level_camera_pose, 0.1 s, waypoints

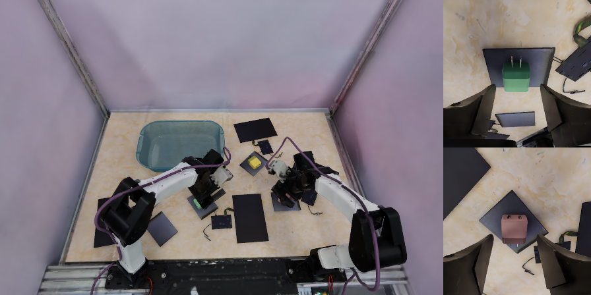R 275 898 399, -31 92 25, 61 -1 80, 70. L -63 904 383, 15 98 11, 59 0 -81, 69. Camera 949, 2 82 57, 100 -2 0
R569724350469592525561499580070 L484726346515598511559500419069

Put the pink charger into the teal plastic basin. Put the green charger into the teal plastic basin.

R569729348469592523560500580069 L484729346514598511561500420069
